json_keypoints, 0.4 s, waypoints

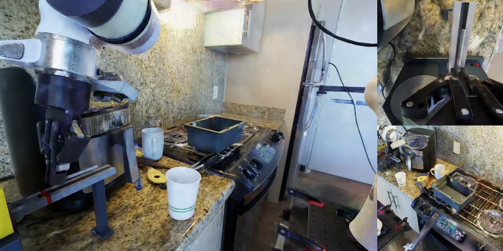R 542 425 150, -1 23 -97, -100 0 1, 7. Camera 205 535 319, 53 -81 -25, -83 -55 3
{"arm": {"points": [542.4, 397.4, 266.9, 555.1, 425.0, 150.0, 528.0, 425.0, 150.2]}}

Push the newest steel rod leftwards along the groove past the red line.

{"arm": {"points": [541.3, 396.6, 261.6, 560.0, 424.2, 144.7, 521.2, 424.2, 144.9]}}
